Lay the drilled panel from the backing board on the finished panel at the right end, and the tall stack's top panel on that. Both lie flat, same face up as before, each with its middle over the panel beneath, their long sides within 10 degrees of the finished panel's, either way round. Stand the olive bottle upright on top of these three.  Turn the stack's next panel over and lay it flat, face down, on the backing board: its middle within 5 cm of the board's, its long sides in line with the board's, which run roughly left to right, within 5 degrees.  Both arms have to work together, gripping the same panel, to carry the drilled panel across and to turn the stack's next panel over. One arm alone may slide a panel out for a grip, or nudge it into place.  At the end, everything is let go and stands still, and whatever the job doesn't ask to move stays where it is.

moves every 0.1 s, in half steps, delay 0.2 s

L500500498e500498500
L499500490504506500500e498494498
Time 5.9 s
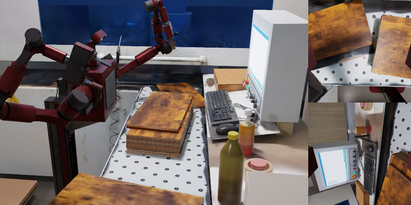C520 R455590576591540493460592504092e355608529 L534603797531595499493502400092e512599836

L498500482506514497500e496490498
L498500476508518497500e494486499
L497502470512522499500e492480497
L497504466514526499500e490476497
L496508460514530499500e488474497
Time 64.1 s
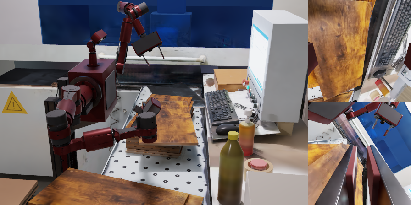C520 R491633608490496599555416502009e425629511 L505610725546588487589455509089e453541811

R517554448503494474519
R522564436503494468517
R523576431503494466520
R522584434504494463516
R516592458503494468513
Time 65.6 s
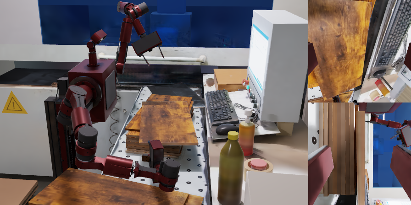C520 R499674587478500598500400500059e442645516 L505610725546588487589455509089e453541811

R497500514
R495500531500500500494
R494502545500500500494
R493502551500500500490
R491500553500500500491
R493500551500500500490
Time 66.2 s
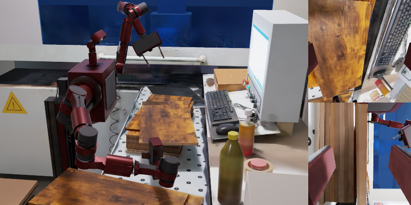C520 R498675594478500598499400500052e442645516 L505610725546588487589455509089e453541811

R493500549500500500491
R495500535500500500494
R496500522
R499500510500500500475
R500500502500500500476
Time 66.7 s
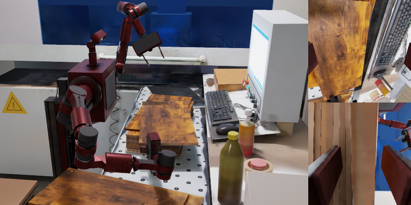C520 R496675606478500598499400500039e442645516 L505610725546588487589455509089e453541811

R500500500500500500493
hold
hold
hold
R500500500500500500484
R500500500500500500484
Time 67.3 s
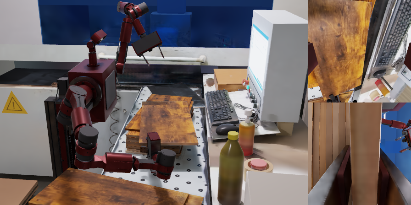C520 R496675606478500598499400500017e442645516 L505610725546588487589455509089e453541811

R500500500500500500489
R500500500500500500489
R500500500500500500489
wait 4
R498494498 L499500490500502498500
R497486494498500502490 L500500480
R497468488497500508490 L500502460499504494500
R495454486495500513490 L498502442499508492500
R498434484492500519490 L496502420497510488500
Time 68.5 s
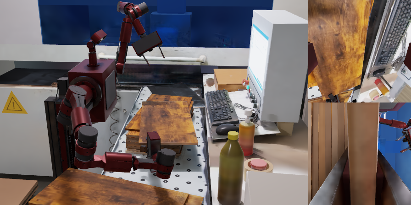C520 R496673606478501598501400501012e441644515 L506609722547587486588453508089e453540809

R502420482492500525490 L497504406497510486500
R508416483495500531490 L496504418499510488500
R513416487495500533490 L497504432499508492500
R517416490495502535490 L498502454499506494500
R521414490496502537490 L497502470
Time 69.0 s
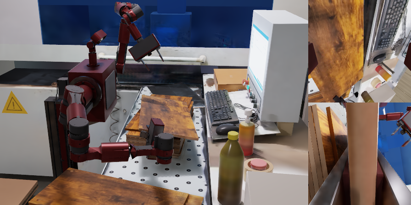C520 R497655602478501597521403506012e438636514 L505610702554581480583445502089e451540794

R525418493498504540490 L499502488
R528418497498504544490
R532420499498506546490
R534428501500508546490
R532440501502510544490
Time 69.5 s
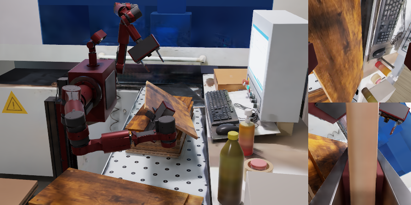C520 R503633600481497598556417508012e439630514 L505610696556580478582443501089e450540789

R530454503502510540490
R522468504503506528490
R512482503502504518490
R506490501501502510490
R500496500
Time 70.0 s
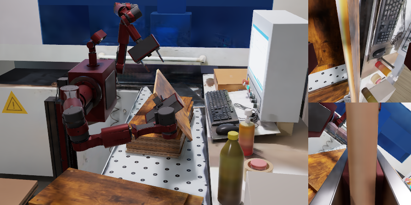C520 R510621601491491599580440502012e440627514 L505610696556580478582443501089e450540789

hold
hold
L504506498498500500492
L508514495498500500492
L515528492500500500486
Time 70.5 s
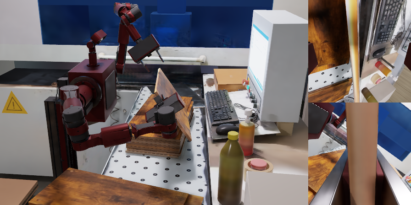C520 R511620601491490599582442501012e439626514 L505610696556580478582443501086e450540789

L523540490500500498487
L527548489500500500482
L529550487500502500485
L527548487500502500484
L525546490500500500487
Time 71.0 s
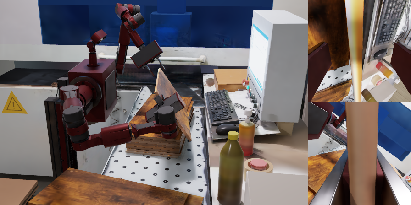C520 R511620601492490599582443501012e439626514 L510619693556579477582442501059e453542786

L517532492500500500491
L512520495502500500494
L506508497502500500472
L500502500500500500473
L500500500500500500492
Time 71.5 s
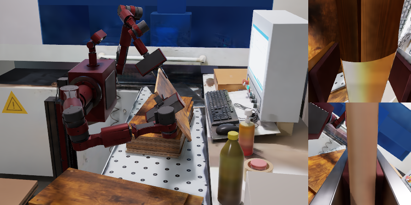C520 R511620601492490599582443501012e439626514 L515627691556579477582442500032e457544781

hold
hold
hold
L500502500500500500485
L500500500500500500485
L500500500500500500489
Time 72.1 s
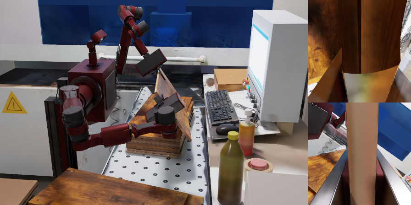C520 R511620601492490599582443501012e439626514 L515628691556579477582442501014e457544781

L500500500500500500489
L500500500500500500489
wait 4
R494500497500502498490 L500498498500502498490
R485498495499504494490 L502496496499506494490
R467498491501512486490 L507492487501512488490
R450500487502518482490 L510486481502518482490
R432504479504526476490 L513482471504524476490
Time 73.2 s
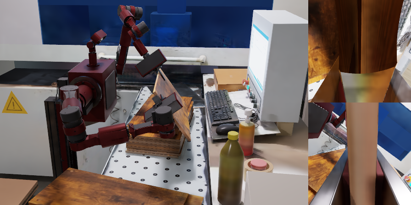C520 R508620600494490599580440499012e434626513 L515628690557578475580441499012e457544781

R413506478503530470490 L514480462503530470490
R405510469499532474490 L505490449499532474490
R394514468498534480490 L496498438498534478490
R394516462497534486490 L487508431497532486490
R396516460495532490490 L481516428497530492490
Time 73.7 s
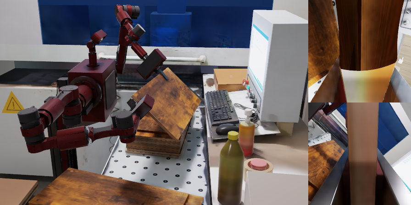C520 R487621595516488598562424480012e397627512 L518625680566564461562424480012e453543778

R392518466495532492490 L478522420495532492490
R392518466495534490490 L478524416495532492490
R394520468495534492490e330544627 L477524410495532492490
R395522470493534493490e346548648 L477524406495534492490
R397524474493536491490 L476522402495534492490
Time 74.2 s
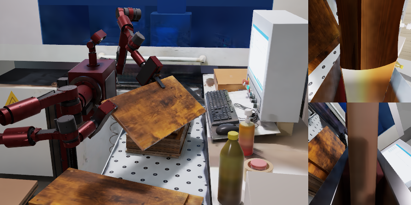C520 R458626586543490590548419467012e349631532 L513630659556557440548419468012e456547769

R401526475493536491490 L476526400495534492490
R407528477495534492490 L472528400497534494490
R409532477495534492490 L468528397497534494490
R413536474495532494490 L464530397497532494490e578574454
R415538474495530494490 L460534395497530494490
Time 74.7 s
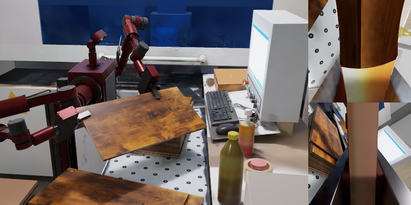C520 R432633580568490573532415459012e319641572 L506636632538551423532414459013e468559756

R421540476497526494490 L456536404498526496490
R427542473500526496490 L455538408500524498490
R435538476500522496490 L456536418502520498490e558616452
R442536478500518496490 L457534426502518500490
R448536479500516498490 L463534431500516500490
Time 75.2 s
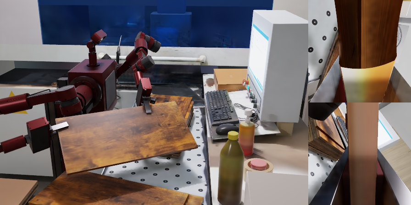C520 R410643574583488555518413454012e314647603 L495644606520548415518413455013e487583744

R454536480500516498490 L466534437500514500490
R465546489498512500490 L469552455500512500490
R472558497498510502490 L475570466498512502490
R480556502498508502490 L484568477498508504490
R488550505496506502490 L489564489500506504490
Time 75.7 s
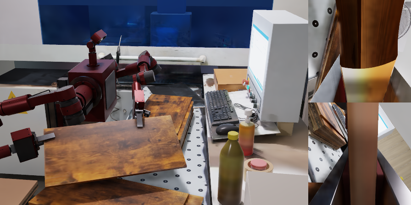C520 R398654570589488543512413452012e315653613 L487655591509549413511413452013e491608733

R494540503 L495548494
R498532500 L498538496
R500524500 L498524498
R500518500 L500518500
R500510500 L500508500
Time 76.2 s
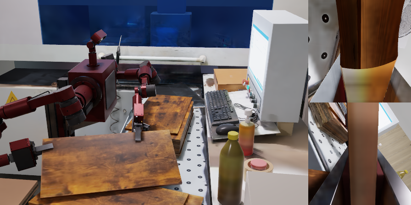C520 R396666570591490540512413451013e317659617 L485668588505549413512413452013e492620730

hold
hold
hold
L500500500498500500514
hold
L502500500500500500494
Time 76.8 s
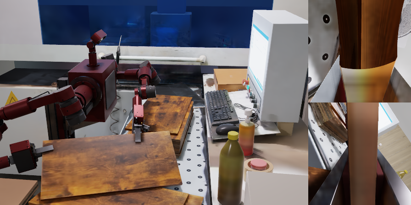C520 R396668570591490540511413452012e317660617 L485669588505548412511413453016e492621730

L500500500500500500488
hold
hold
hold
hold
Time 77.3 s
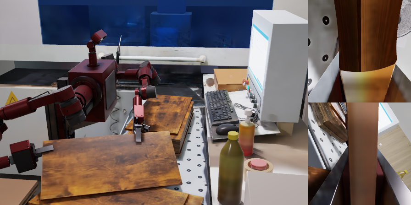C520 R396668570591490540511413452012e317660617 L485669588505548412510412453016e492621730

L500500500500500500521
L500500500500500500521
hold
hold
hold
